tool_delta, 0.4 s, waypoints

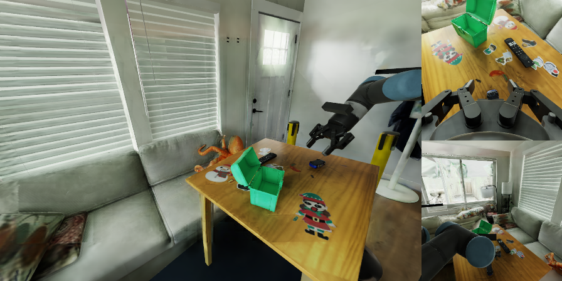R 398 265 538, -64 76 -12, -19 0 98, 68. Camera 356, -2 36 93, 100 5 0

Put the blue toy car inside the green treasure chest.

R422522483518502479495
